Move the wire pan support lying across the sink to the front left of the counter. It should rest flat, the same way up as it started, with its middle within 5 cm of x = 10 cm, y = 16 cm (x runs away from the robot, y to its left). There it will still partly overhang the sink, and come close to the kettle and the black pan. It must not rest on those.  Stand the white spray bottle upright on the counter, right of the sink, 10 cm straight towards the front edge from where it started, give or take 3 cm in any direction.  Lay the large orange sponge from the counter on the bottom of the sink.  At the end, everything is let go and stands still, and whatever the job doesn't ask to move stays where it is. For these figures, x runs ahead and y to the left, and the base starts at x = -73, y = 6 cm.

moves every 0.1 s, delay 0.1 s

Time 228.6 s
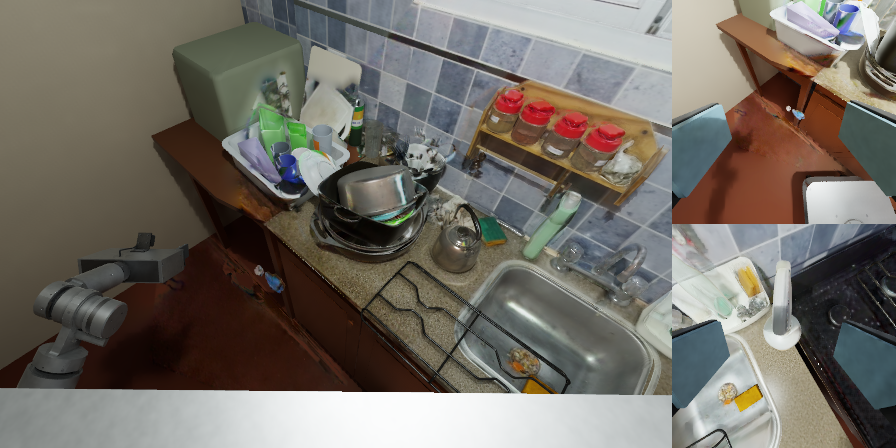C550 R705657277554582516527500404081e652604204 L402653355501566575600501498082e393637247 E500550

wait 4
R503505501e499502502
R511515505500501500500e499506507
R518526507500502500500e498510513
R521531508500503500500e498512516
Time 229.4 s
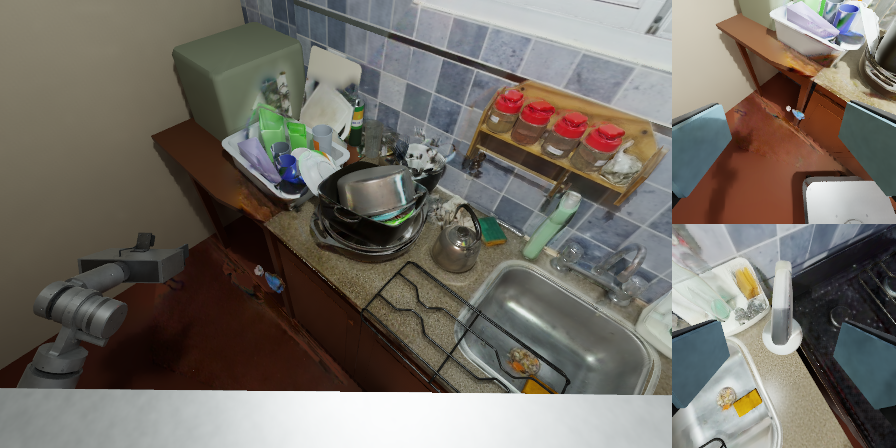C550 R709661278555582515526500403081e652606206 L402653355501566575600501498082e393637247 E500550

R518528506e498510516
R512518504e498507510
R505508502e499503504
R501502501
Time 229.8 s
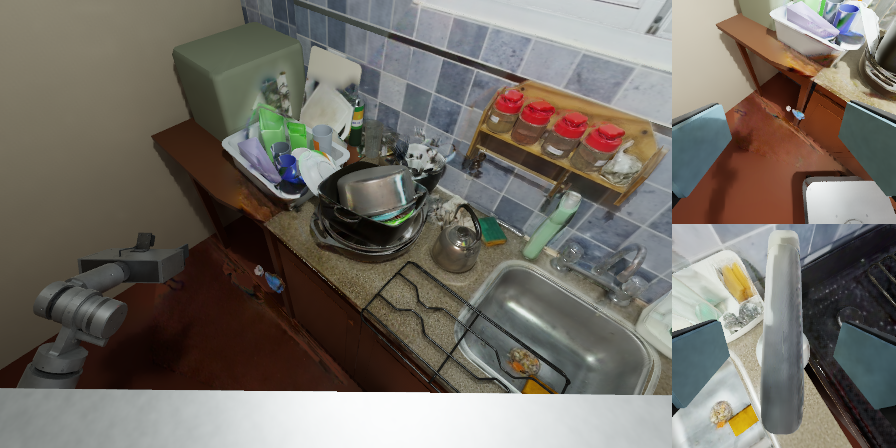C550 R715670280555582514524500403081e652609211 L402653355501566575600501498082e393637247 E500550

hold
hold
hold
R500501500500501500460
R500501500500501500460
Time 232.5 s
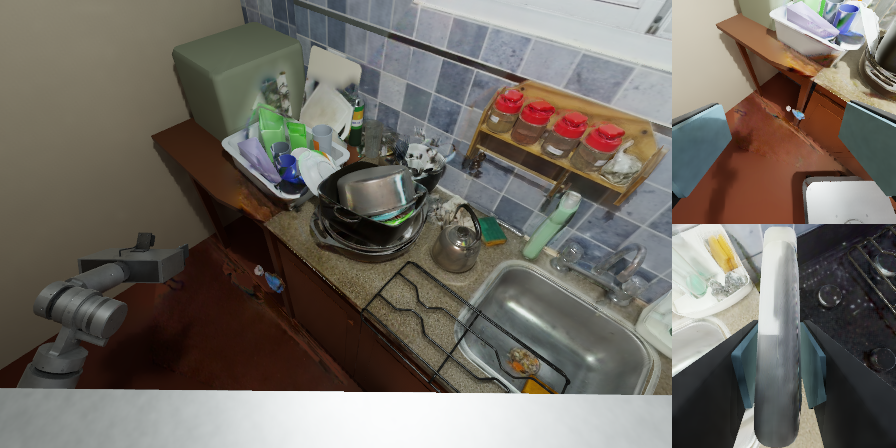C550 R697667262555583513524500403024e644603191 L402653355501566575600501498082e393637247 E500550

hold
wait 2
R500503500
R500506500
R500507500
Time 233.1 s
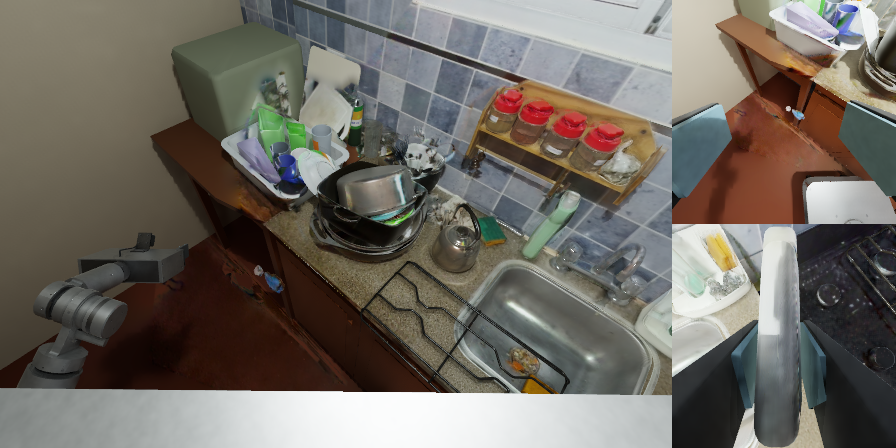C550 R697668262555583513525500403024e644603190 L402653355501566575600501498082e393637247 E500550

R500506500
R500505500
R500504500500501500490
R500504500
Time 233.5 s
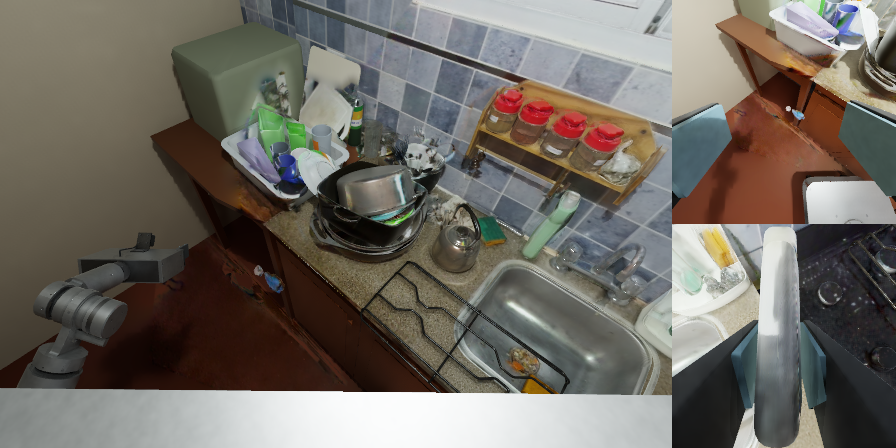C550 R697670262555583513524500403024e643604191 L402653355501566575600501498082e393637247 E500550

R500504501
R500504500
R500504500
R500503500
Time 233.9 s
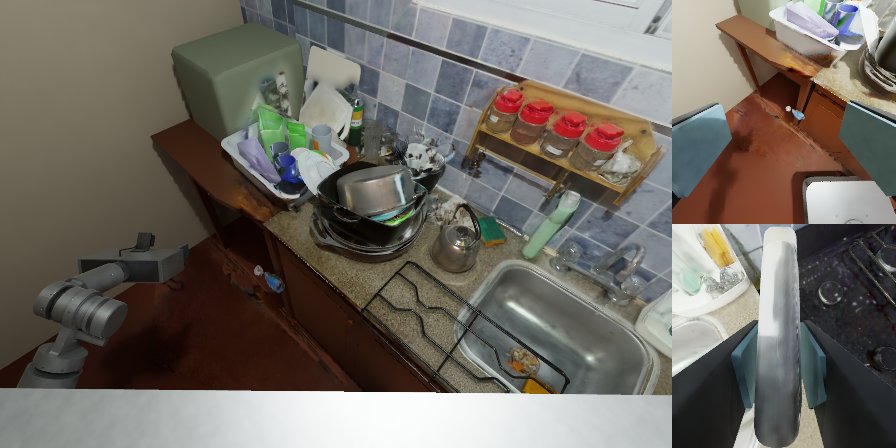C550 R697671262555582513524500403024e643605191 L402653355501566575600501498082e393637247 E500550

R500501500500500500527
R499501500500500500527
R499501500500500500516
hold
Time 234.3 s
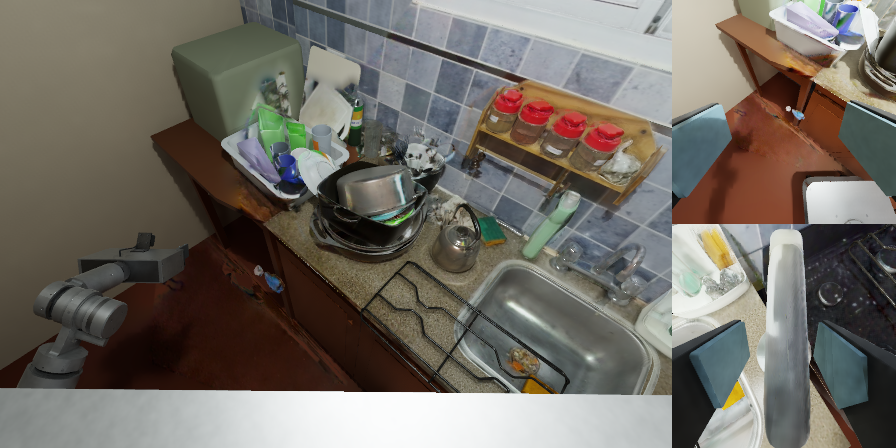C550 R698671262555582513524500403049e643605191 L402653355501566575600501498082e393637247 E500550

hold
hold
R499496499500500500532
R497491497500500500532
R498494498500500500518
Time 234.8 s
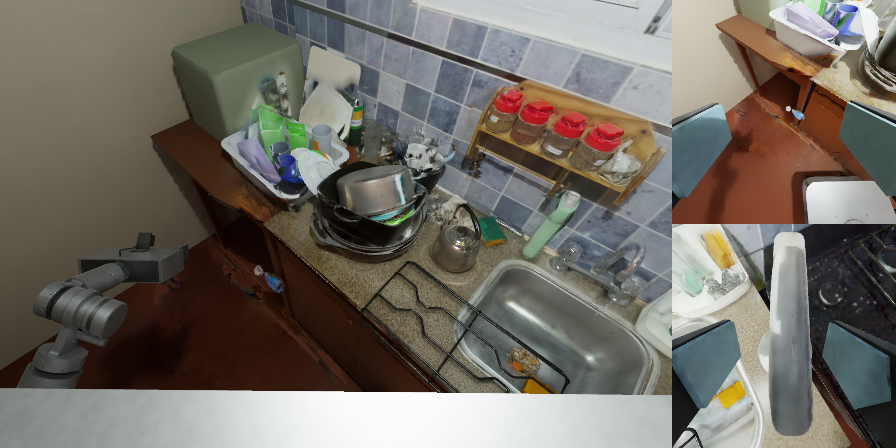C550 R697670262555582514524500403072e643605191 L402653355501566575600501498082e393637247 E500550

hold
hold
hold
R501496499499501501500e504497501
R502484496497501503500e514488503
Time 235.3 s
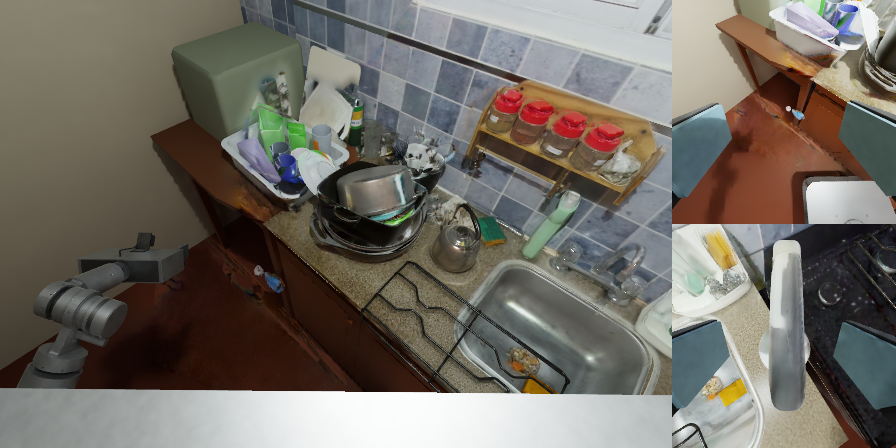C550 R696668262555583513524500403081e644604191 L402653355501566575600501498082e393637247 E500550

R501471495495500506500e523479505
R498465496493499507500e527474508
R494467498493497506500e524475509
R494477499495497504500e516483506
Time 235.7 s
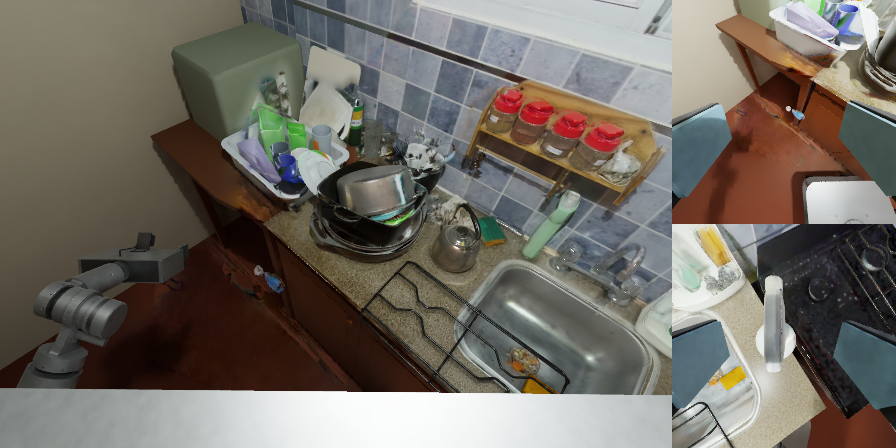C550 R695657259547588506524494403081e652596193 L402653355501566575600501498082e393637247 E500550

R498490500e507493503
R500498501
hold
hold
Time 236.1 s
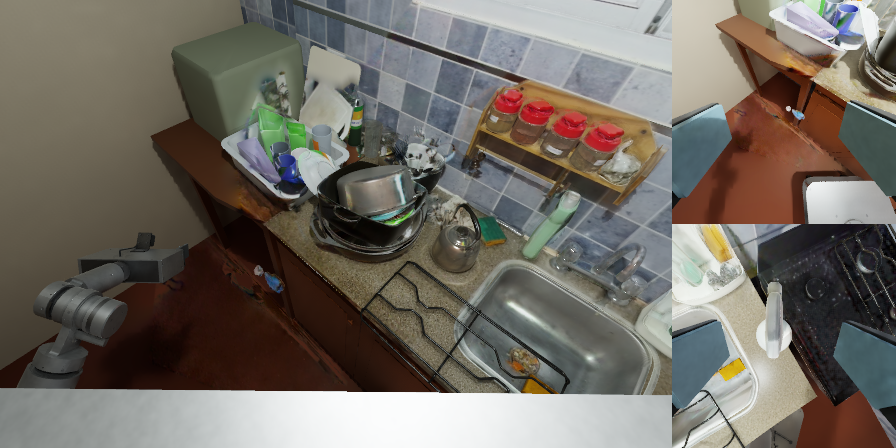C550 R694653259544589504526491404081e655592194 L402653355501566575600501498082e393637247 E500550

hold
hold
hold
hold
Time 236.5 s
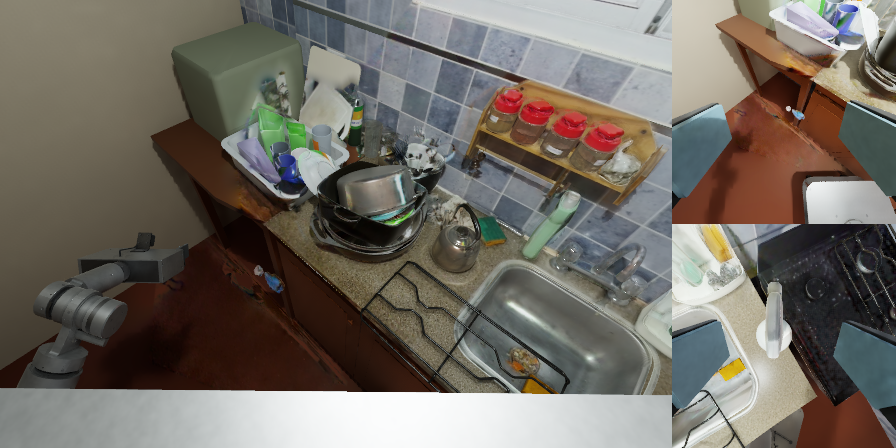C550 R694653259544589504526491404081e655592194 L402653355501566575600501498082e393637247 E500550

hold
hold
hold
hold
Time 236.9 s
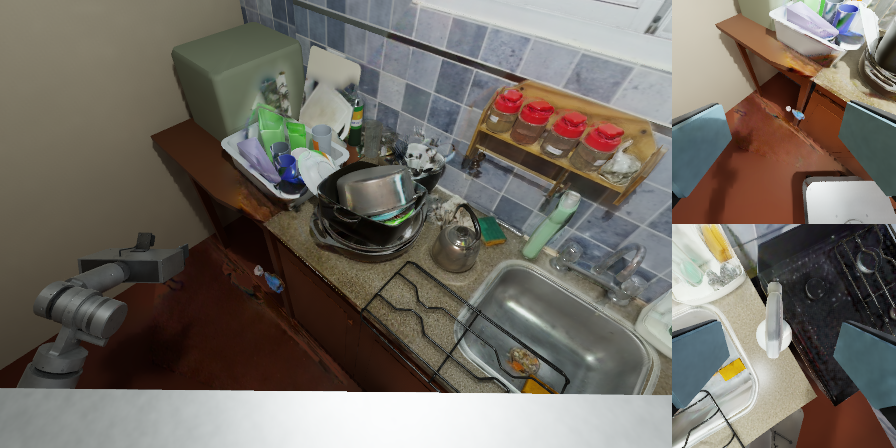C550 R694653259544589504526491404081e655592194 L402653355501566575600501498082e393637247 E500550

hold
hold
hold
hold
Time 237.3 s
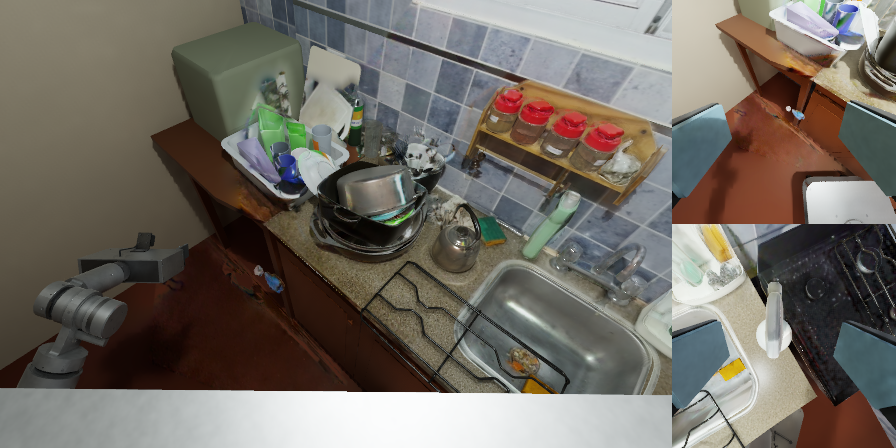C550 R694653259544589504526491404081e655592194 L402653355501566575600501498082e393637247 E500550

done
